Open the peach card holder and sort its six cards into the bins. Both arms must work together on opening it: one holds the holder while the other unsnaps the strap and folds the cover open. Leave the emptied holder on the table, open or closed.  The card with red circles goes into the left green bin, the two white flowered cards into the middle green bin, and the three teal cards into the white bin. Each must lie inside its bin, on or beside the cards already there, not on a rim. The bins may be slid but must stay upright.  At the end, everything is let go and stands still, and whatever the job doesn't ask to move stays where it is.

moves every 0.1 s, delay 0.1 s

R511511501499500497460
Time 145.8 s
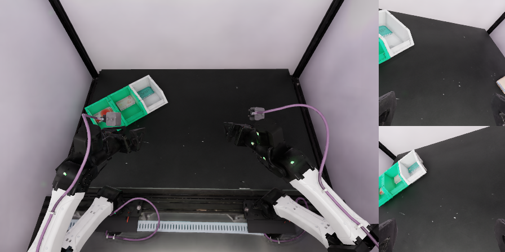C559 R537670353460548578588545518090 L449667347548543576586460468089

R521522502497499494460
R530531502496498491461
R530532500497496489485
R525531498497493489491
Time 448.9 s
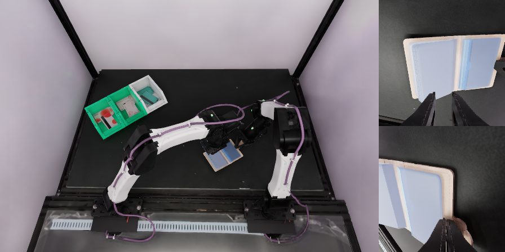C559 R549735361447580471570560538000 L526717349517598507585482549014

R499506494 L502517492499499506500
R499506494 L501515494499499505500
R499506494 L498515495499499506500
R499506494 L498515495499499506500
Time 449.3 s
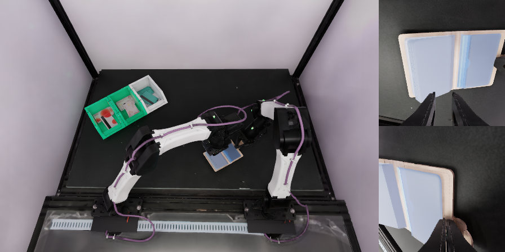C559 R549735361447580471570560538000 L527718348517598507585482549014

R499506494 L498515495499499506500
R499506494 L497514494499499505500
R499506494 L497510495499500504500
R499506494 L497503498
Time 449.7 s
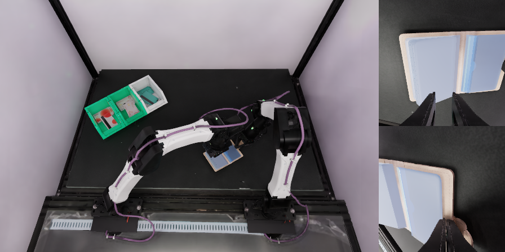C559 R549735361447580471570560538000 L527721347513599507586485549014

R499506494 L497501499
R499506494 L498501500
R499506494
R499506494
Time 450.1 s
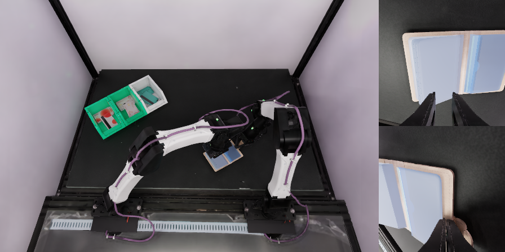C559 R549735361447580471570560538000 L527721347512599507586486549014

R499506494
R499506494 L500502501500500500540
R498506494 L501504501500500500540
R499506494 L501505501500500500540
R499506494 L501507501500500500536
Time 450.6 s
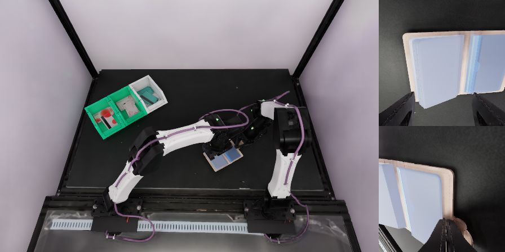C559 R549735361447580471570560538000 L526722347512599507586487549059

R499506494 L502506502500500499529
R499506494 L502507502500500499513
R499506494 L503507502
R499506494 L503509502
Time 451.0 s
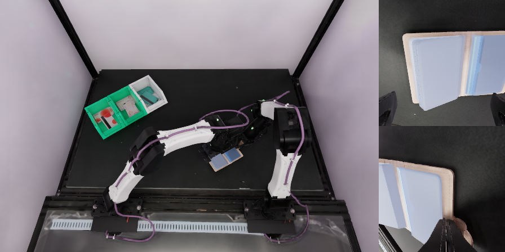C559 R549735361447580471570560538000 L527722347511599507586487549088

R499506494 L503512502
R499506494 L503515502
R499506494 L502513502
R499506494 L502514502
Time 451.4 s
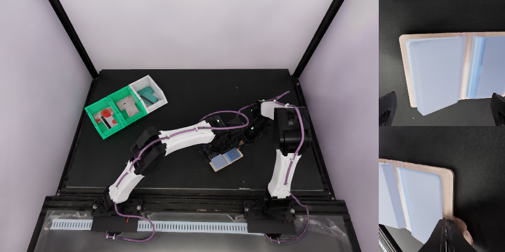C559 R549735361447580471570560538000 L527725347511599506586487549088

R499506494 L503512502
R499506494 L503512502
R499506494 L503513502
R499506494 L502514502
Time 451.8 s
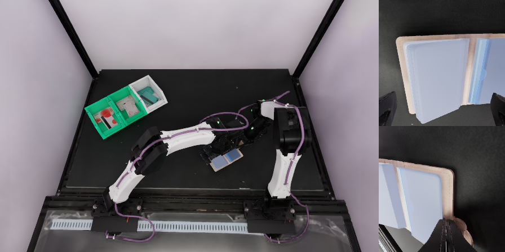C559 R549735361447580471570560538000 L527727347511599506586487549088

R499506494 L502514502
R499506494 L502511502
R499506494 L503507502
R499506494 L502505502
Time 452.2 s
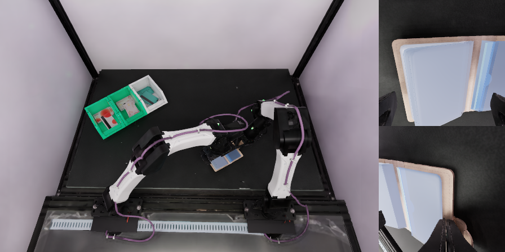C559 R549735361447580471570560538000 L527730347511599506586487549088

R499506494 L502504502
R499506494 L501504502
R499506494 L501504501
R499506494 L501504501
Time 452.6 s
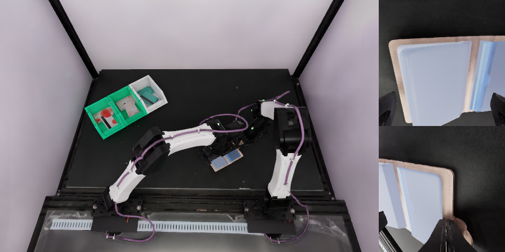C559 R549735361447580471570560538000 L527730347512599507586487549088

R499506494 L501502501
R499506494
R499506494
R499506494
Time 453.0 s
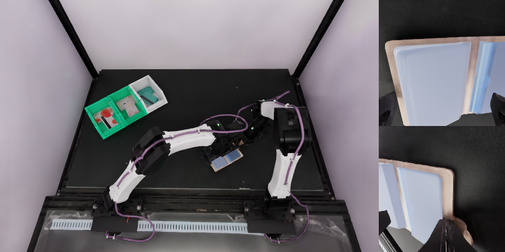C559 R549735361447580471570560538000 L528731347512599507586486549088

R499506494
R499506494
R499508496 L499503499
R500510499 L499505499
R500510499 L499507499
R500509499 L500507499
R500509499498498498500 L501507500
